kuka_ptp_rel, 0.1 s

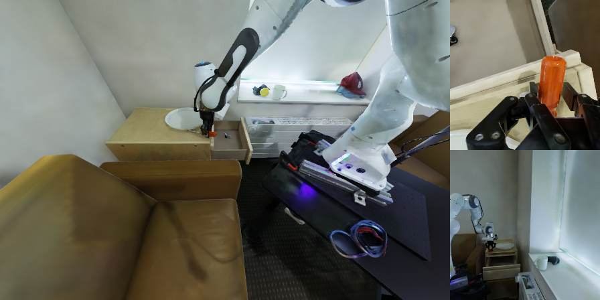R joints 33 47 -6 -102 6 148 -9, 570 286 214, -2 -3 -100, -52 86 -1, 38. Camera 105 628 682, 48 -50 -72, -69 -73 5

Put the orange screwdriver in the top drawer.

PTP_REL {A1 0.05, A2 -0.05, A3 -0.07, A4 -0.13, A5 0.43, A6 0.18, A7 -0.18}
GRIP(0.0)
